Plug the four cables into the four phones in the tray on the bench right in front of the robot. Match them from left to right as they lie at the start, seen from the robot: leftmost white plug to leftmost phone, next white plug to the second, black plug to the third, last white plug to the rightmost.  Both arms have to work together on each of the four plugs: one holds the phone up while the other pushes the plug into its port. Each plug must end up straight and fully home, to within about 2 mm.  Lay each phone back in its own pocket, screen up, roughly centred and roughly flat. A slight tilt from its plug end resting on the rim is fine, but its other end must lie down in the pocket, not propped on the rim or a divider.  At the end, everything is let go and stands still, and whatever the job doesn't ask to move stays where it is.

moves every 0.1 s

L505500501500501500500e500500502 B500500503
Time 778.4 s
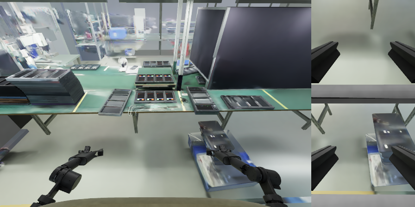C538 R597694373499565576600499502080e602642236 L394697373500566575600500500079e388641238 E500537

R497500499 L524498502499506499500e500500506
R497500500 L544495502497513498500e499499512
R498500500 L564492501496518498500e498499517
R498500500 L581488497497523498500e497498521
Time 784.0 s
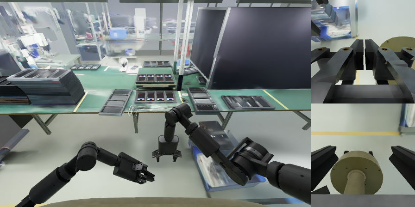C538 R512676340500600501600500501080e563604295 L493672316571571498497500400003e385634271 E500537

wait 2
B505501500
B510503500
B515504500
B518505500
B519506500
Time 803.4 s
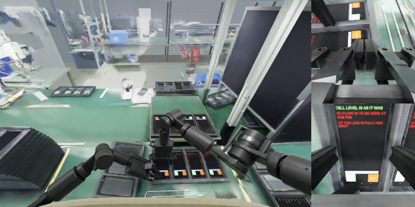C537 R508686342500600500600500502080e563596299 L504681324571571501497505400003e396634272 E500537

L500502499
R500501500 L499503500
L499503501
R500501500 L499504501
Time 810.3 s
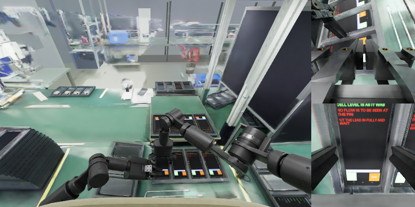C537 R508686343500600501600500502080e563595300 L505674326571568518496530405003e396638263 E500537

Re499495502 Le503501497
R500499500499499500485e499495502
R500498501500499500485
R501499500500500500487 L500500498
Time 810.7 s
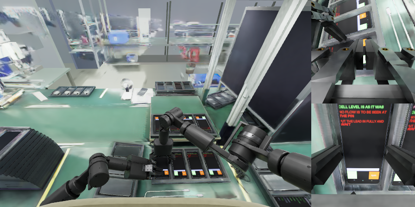C537 R508684343500600500600500502066e563594300 L505674326572567518496530405003e397638263 E500537

R500500500 L500500500 B500500500
R500500500 L500500500
R500498500
hold
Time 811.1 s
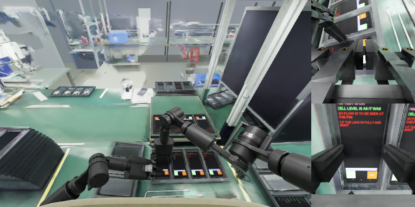C537 R508684344500600500600500502063e564594300 L505674326572567518496530405003e397638262 E500537

R500499500 L501498496
R500498500 L502496493
L502496492
R500499499501500500500 L500495494498500500514
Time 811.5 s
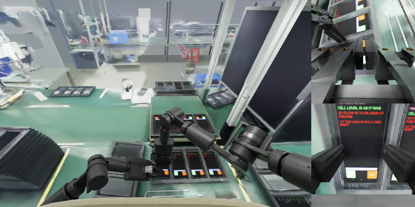C537 R508683344500600501600500502063e564594300 L505673324571568518496530405005e397638261 E500537

R500499499502500500500 L498494496496500500514
R500499499502500500500 L498495497496500500510
R501499499502501499500 L499494498497500499500
L499495498497500499500
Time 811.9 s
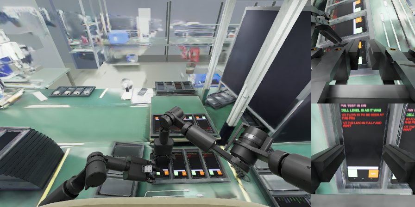C537 R508682343500600503600500501063e565596300 L505671322572568514496525403016e397638263 E500537

R500500500501500500500 L499496498497500500500
R500499500 L499496498
R500499499501500500500 L499496498498500500500
L499497498497500500500
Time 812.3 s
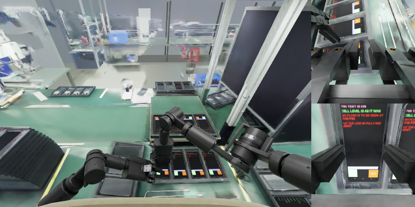C537 R508682343500600505600500501063e566596300 L505669321572569512496521402016e397637264 E500537

R500500499502500500500 L499496499
L499496499498500499500
L499497498497500499500
R500499500502500500500 L499497498
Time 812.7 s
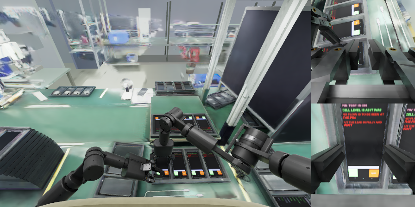C537 R507682343500600506600500501063e567597300 L504668320572569510496518402016e397637265 E500537

Re506500502 L499497499498500500500
R500498499504500500500e509502502
R499497499506500500500
R500497498507500500500
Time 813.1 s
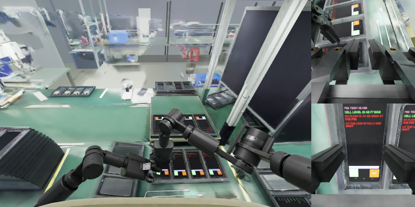C537 R507681343500599512600500501063e569598300 L504667320572569509496517401016e397637266 E500537

R500498499505500500500
hold
hold
hold
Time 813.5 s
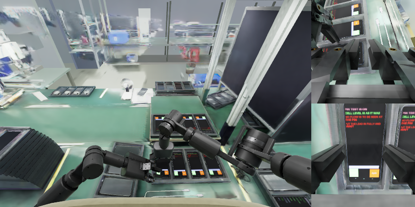C537 R507680343500599515600500501063e570600300 L504667320572569509496517401016e397637266 E500537

hold
hold
hold
hold
hold
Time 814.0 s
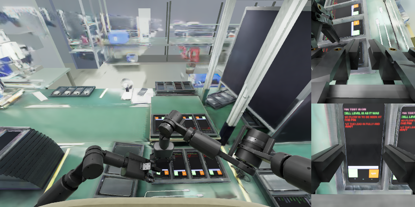C537 R508681343500599516600500501063e571600300 L504667320572569509496517401016e397637266 E500537

R500500499500500500515 L500500500500500500491
R501500500500500500515 L500500500500500500491
R501500500500500500513 L500500500500500500495
R500500500500500500505 L500500500500500500506
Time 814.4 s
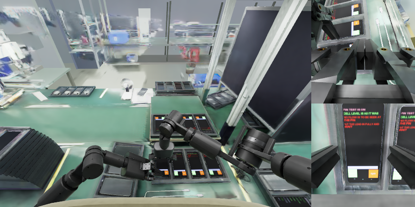C537 R508681343500599516600500501076e571600300 L504667320572569509496517401002e397637266 E500537

L500500500500500500505
hold
hold
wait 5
R502500500497500500500e498497501
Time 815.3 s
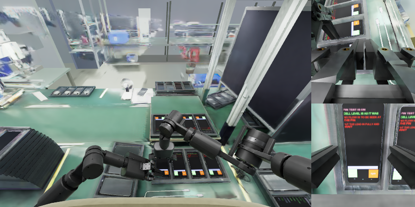C537 R508681343500599515600500501076e571599300 L504667320572569509496517401003e397637266 E500537

R507501500491500499500e495490504
R508500498488500500500e492485506
R504498497490500501500e494487505
R501499498495500501500e497494502
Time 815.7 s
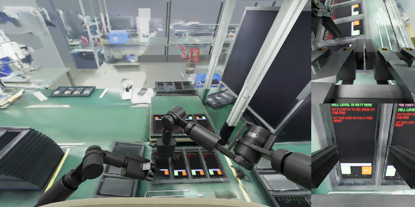C537 R511682342501600501600499502076e569596301 L504667320572569509496517401003e397637266 E500537

hold
hold
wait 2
L500507502498500501500e500499503
L500523506494500502500e501496509
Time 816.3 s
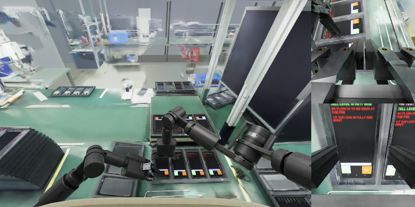C537 R511682342501600501600499501076e569595302 L504670321571570507496514401003e398636267 E500537

L500532509491499501500e501494512
L500525509492499500500e501495510
L500510504496499500500e501497505
hold
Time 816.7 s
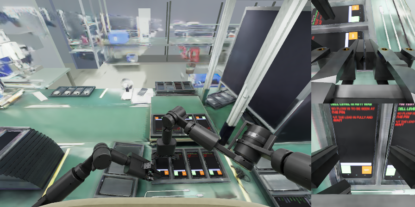C537 R511682342500600501600499502076e569595302 L503678323571571501497505400003e398635270 E500537

hold
hold
hold
L499503500505500501500e497503493
L498504499515501501500e491510476
